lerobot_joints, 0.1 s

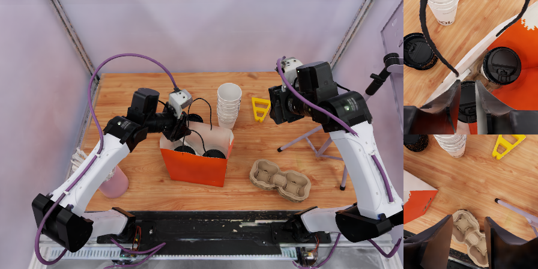R joints 22 77 104 -71 0 0, 280 -193 341, 67 27 -70, 38 -93 1, 37. L joints -27 72 70 -35 27 12, 277 85 253, 43 -73 -54, -82 -56 11, 17. Camera -166 22 945, 52 2 -85, 0 -100 -2
{"right_j1.pos": 22.2, "right_j2.pos": 76.7, "right_j3.pos": 103.7, "right_j4.pos": -71.2, "right_j5.pos": 0.0, "right_j6.pos": -0.2, "right_grip.pos": 44, "left_j1.pos": -26.8, "left_j2.pos": 71.5, "left_j3.pos": 69.9, "left_j4.pos": -35.4, "left_j5.pos": 27.1, "left_j6.pos": 11.6, "left_grip.pos": 20}

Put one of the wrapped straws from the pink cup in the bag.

{"right_j1.pos": 22.2, "right_j2.pos": 76.7, "right_j3.pos": 103.7, "right_j4.pos": -71.2, "right_j5.pos": 0.0, "right_j6.pos": -0.2, "right_grip.pos": 42, "left_j1.pos": -26.6, "left_j2.pos": 75.1, "left_j3.pos": 85.0, "left_j4.pos": -47.0, "left_j5.pos": 26.8, "left_j6.pos": 11.5, "left_grip.pos": 21}
